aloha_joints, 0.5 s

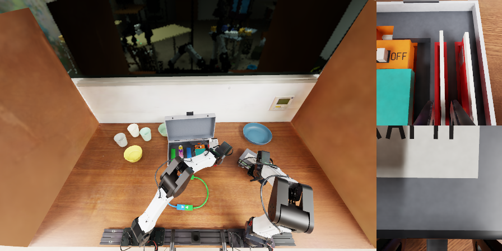R joints -18 89 43 -25 9 23, 289 -366 32, 26 -24 -93, -67 -74 1, 52. L joints -49 136 106 -29 -34 -43, 444 -107 56, 69 5 -72, 8 -100 1, 15. Camera -75 20 878, 68 2 -74, 1 -100 -2
[-0.857, 2.367, 1.849, -0.500, -0.594, -0.750, 0.16, -0.305, 1.558, 0.755, -0.433, 0.160, 0.402, 0.55]

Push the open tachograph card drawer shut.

[-0.851, 2.293, 1.827, -0.536, -0.575, -0.709, 0.15, -0.270, 1.416, 0.761, -0.565, 0.152, 0.403, 0.55]
